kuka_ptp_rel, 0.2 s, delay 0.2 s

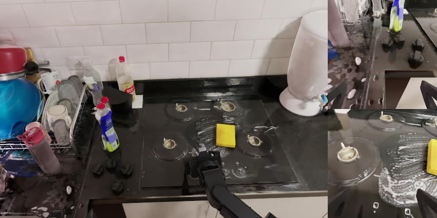R joints -26 18 46 -90 -23 -33 37, 540 -92 60, 87 14 -48, 18 -98 5, 89. L joints -26 -14 16 120 21 -6 -27, 316 321 88, 94 1 -34, 1 -100 0, 99. Camera -18 25 854, 72 1 -69, -1 -100 -3

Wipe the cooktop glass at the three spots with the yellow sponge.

R: PTP_REL {A1 0.68, A2 -0.16, A3 -2.53, A4 1.11, A5 0.23, A6 -2.66, A7 -1.98}
R: GRIP(96.9)
